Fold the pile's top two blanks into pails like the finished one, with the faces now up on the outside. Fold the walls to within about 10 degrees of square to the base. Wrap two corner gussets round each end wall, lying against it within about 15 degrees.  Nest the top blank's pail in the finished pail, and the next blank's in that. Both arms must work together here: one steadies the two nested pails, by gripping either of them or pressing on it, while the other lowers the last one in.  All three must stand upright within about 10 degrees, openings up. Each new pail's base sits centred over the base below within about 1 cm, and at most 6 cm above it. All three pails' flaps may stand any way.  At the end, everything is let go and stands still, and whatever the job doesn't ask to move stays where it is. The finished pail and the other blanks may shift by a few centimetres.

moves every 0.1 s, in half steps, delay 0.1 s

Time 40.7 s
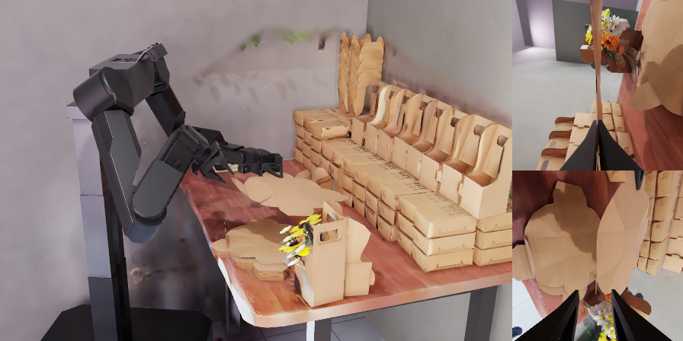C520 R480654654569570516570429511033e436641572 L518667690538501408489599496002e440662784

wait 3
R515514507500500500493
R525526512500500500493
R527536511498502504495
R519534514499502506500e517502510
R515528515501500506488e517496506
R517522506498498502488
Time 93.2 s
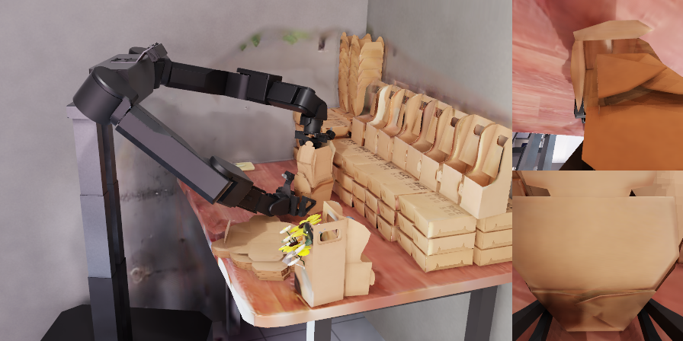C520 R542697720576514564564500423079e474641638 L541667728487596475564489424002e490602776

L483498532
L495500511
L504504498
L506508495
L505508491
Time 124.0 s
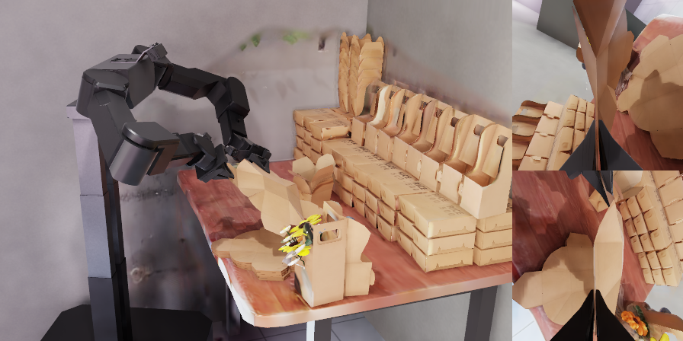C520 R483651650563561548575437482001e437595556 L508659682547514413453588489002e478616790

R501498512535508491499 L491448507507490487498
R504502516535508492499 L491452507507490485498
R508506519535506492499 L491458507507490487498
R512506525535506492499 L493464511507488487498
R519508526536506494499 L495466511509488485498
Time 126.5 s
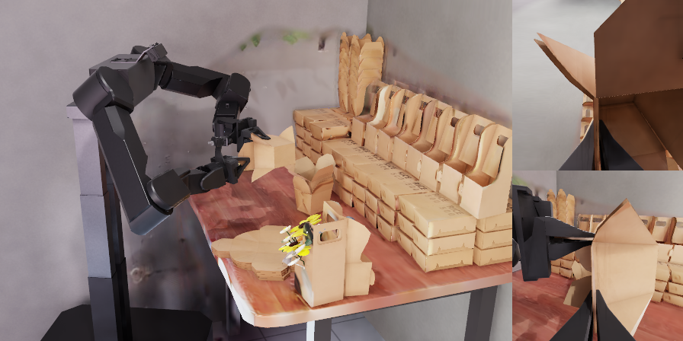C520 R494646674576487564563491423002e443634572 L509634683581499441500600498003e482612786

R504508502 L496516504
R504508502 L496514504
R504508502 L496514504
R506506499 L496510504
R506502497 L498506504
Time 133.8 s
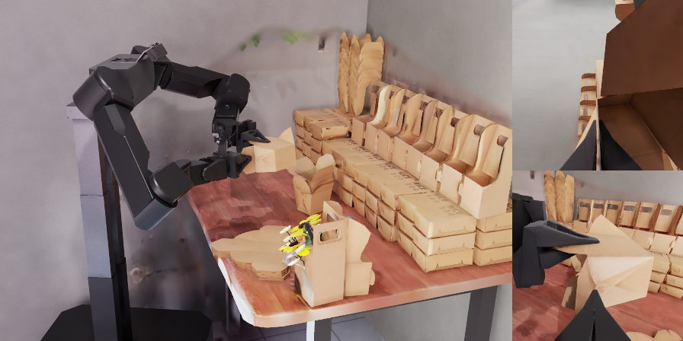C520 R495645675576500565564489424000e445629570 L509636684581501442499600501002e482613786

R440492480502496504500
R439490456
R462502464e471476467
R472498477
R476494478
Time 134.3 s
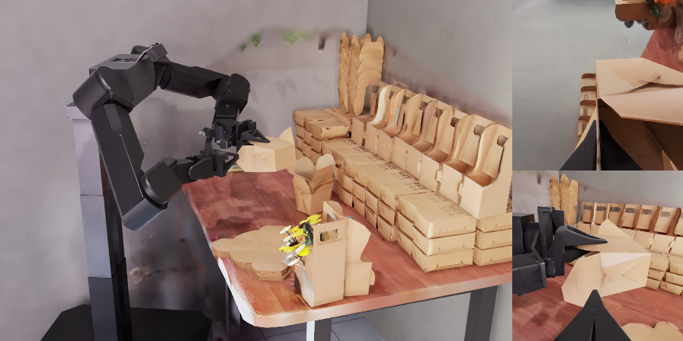C520 R485643671576500565565491425000e440628567 L509636684581501442499600501002e482613786

R481486468
R487488469
R488488479
R490488485
R490490485
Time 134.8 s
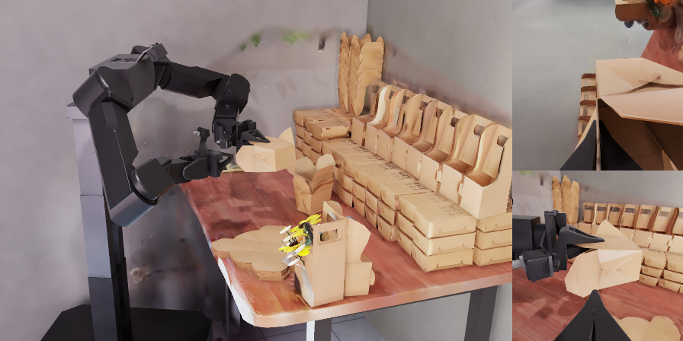C520 R482641666575500566566491425000e436624562 L509636684581501442499600501002e482613786

R492490483
R490490485
R492490485
R495492490
R497494494
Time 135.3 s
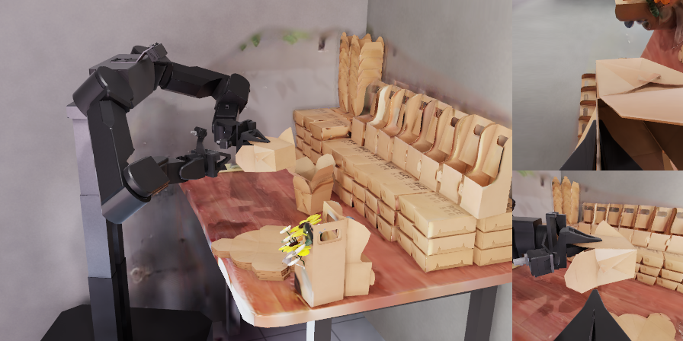C520 R480640663575501566566491425000e433621560 L509636684581501442499600501002e482613786

R498494498
R498494498
R498494498
R498494498
R500496498
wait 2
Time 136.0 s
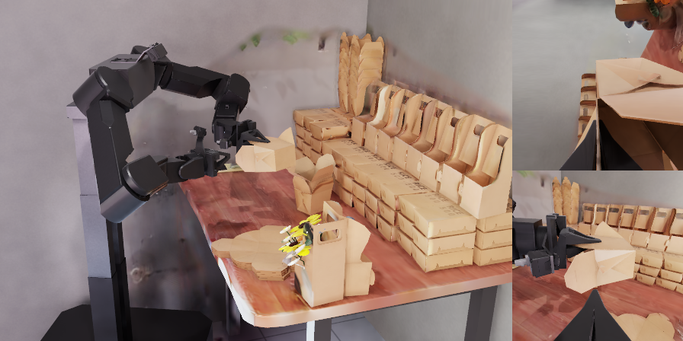C520 R480639663575501566566491426000e432618559 L509636684581501442499600501002e482614786

hold
R514482483503488506500 L500500500462500526499
R531462467507476509500 L500500500427500551499
R560440438502480498500 L502514504418496562499
R568456437500482500500 L504512504418496562499
R567462441502482504500 L504500496415498559499e459588490
R568462439502482504500 L497498488413500559499e456592484
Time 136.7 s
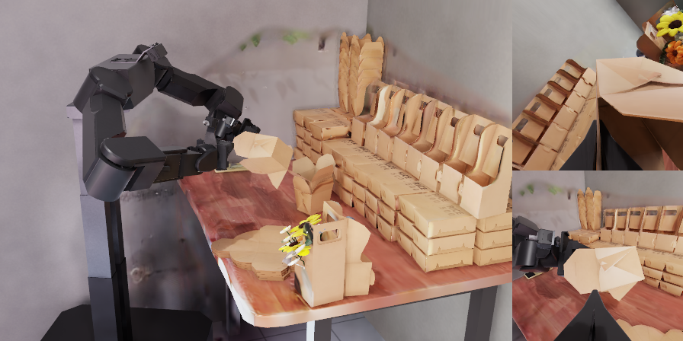C520 R484629657555501584584504445000e426601552 L510636686581502442456569442002e475627787

R570460437500482504500 L491494491409498559499
R574462436501484506500 L491488491411500557499
R567460465 L493484491411500557499
R560460496498506498500 L496482496411498557499
R533454527 L497482494407498559499e397614456
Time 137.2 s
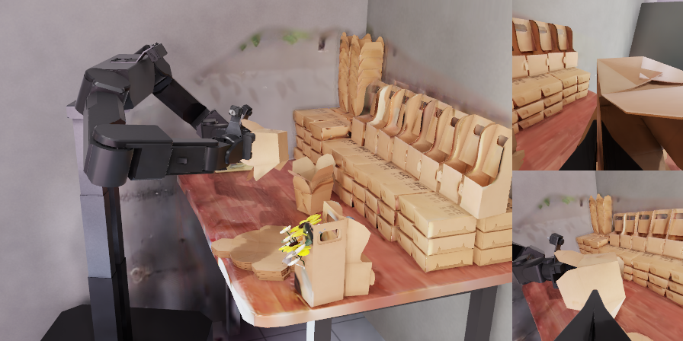C520 R496618646542501591590510458000e425593551 L509638685580503441443479421002e461647784

R526450540 L500482500407494559499e387616437
R522452538 L502486504415492557499
R517458532 L504486504432494543499
R511466531 L505488506443496534499
R506480523 L505494506466496519499
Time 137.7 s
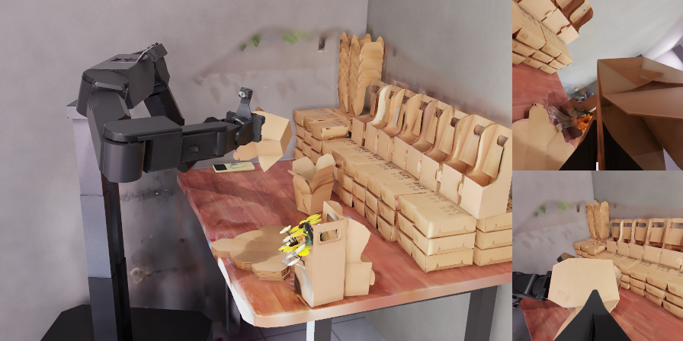C520 R502607651543501590590510457000e430591553 L509636684580501440472413461002e439669772

R504484522 L505500506474496519499
R506486522 L504498500472498521499
R506480523 L502498502470496519499e456530440
R506482522 L498498498472498519499e458526446
R506484520 L500502502474496519499
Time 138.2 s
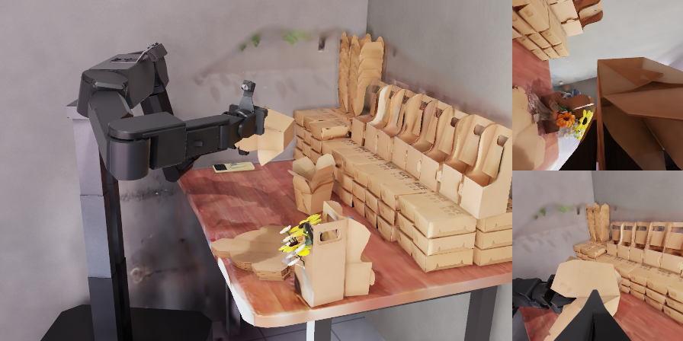C520 R503603654543501590590510457000e432590554 L509636684580500441488402483002e431676762

R508486519 L502496500475498514499
R506484520 L500498500474498517499
R506490518 L502502502483498512499
R503494514 L502502502492498505499
R503498512 L500502502
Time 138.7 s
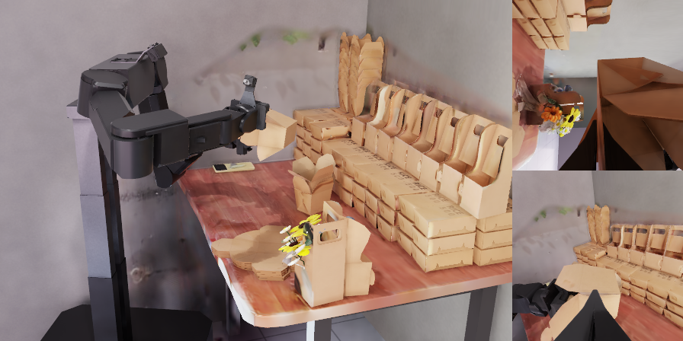C520 R504601655543501590590510458000e434590554 L509636684581500441499400499002e425679754

R503498512
R503498512
R503498512
R503498508
hold
hold
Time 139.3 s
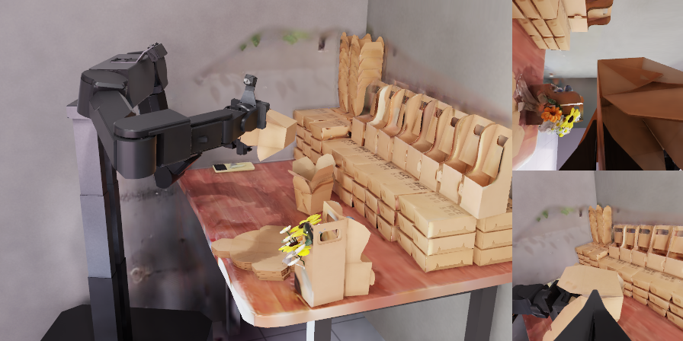C520 R504600657541500591591509459000e436590555 L509636684581500442499400500002e425679754

hold
R511500525
R519498548
R517496569
R517496567
R508520539
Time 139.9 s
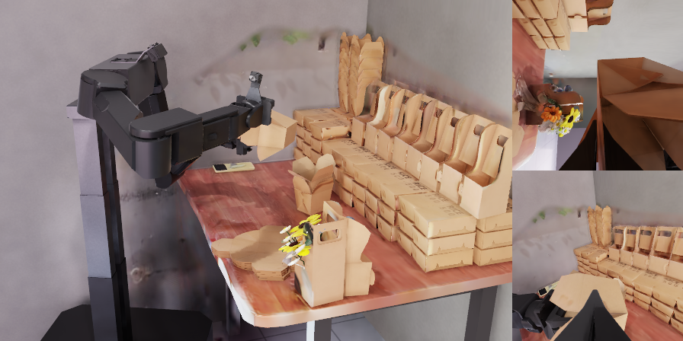C520 R508600666542500591590510458000e443592559 L509636684581500442500400500002e424679753

R500542518
R495566492
R488584485499502506500
R488594481497502506500
R490596479497502506500
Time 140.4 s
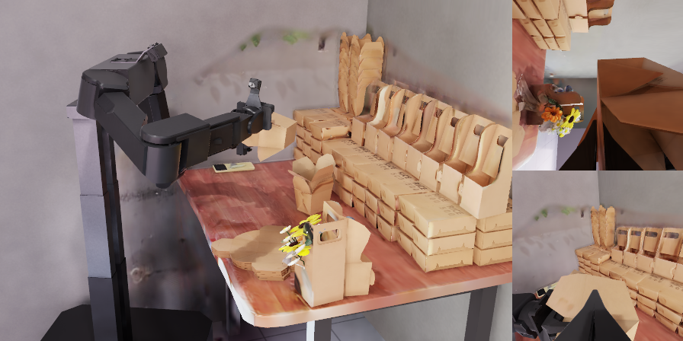C520 R507607671540498592592507460000e447596562 L509636685581500442500400500002e424679753

R496592478497504506500
R500588480497504506500
R501570494497504506500
R505558506497504506500
R504538516
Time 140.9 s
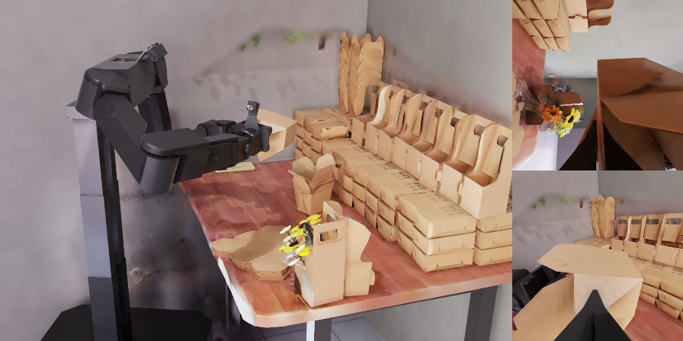C520 R506621669541499591591507459000e447602562 L509636685581500442500400500002e424679753

R503532526
R502528524
R502528520
R491538487 L498500496
R480550456497498506500 L497498492
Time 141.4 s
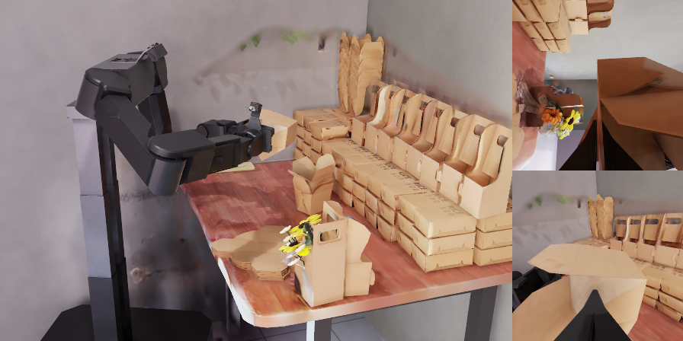C520 R508622673542497591591507459000e449604564 L510636685582500443500400500002e424679753

R475560432497500508500 L497498492
R481578434495506507500
R489590449494506505500
R485596467497502506500
R490600481497504506500
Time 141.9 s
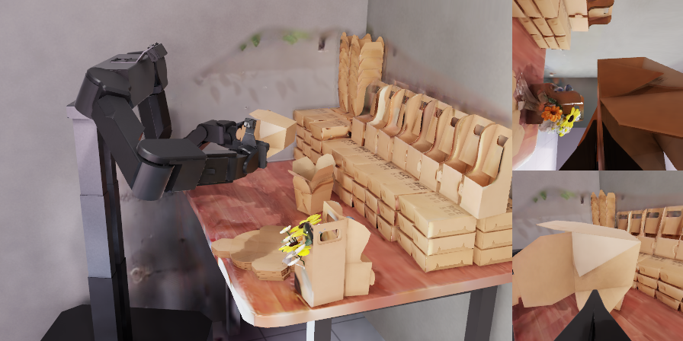C520 R504632665539497592592507461000e444606561 L509636684581500441500400500002e424679753

R495600490495504507500
R494580497497502508500
R499552530499500506500
R506534558
R498528559
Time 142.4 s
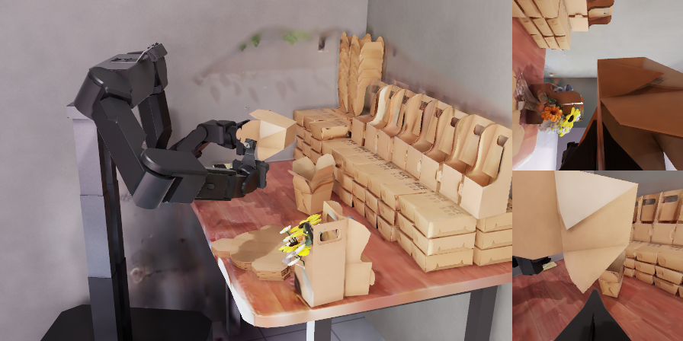C520 R505645665543499590590507457000e445611563 L509636684581500442500400500002e424679753

R489494527498496504500
R484458500
R483430490
R485412487504496496500
R488410497506494495500 L500512500
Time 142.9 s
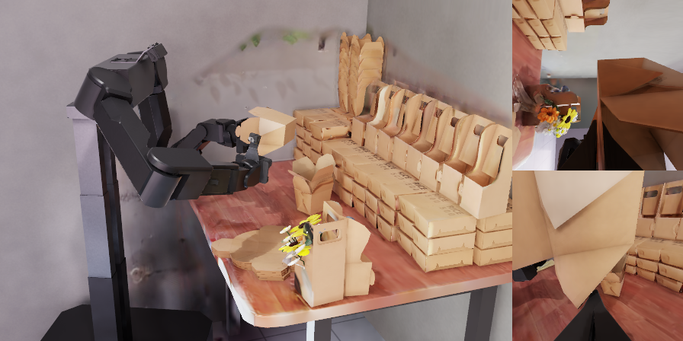C520 R507642668543503590589510456000e448611565 L509635685581498442498400501002e425679753

R488424503504494496500 L500508500
R497456506
R501470510
R504484516
R500488522
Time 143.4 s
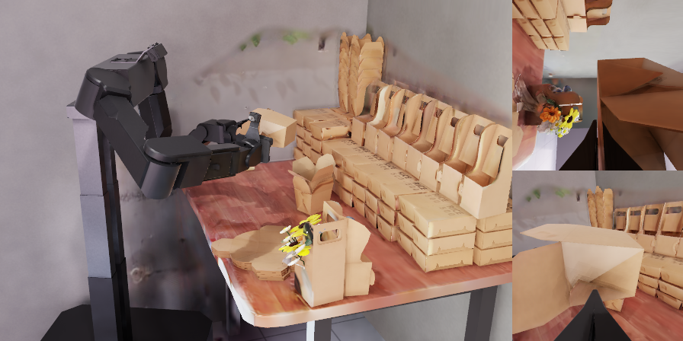C520 R507628669542501591590509458000e448605563 L509635684581499442499400500002e425679753

R499492530
R499494528
R487494493
R478494462 L496502496
R474496440 L495502494
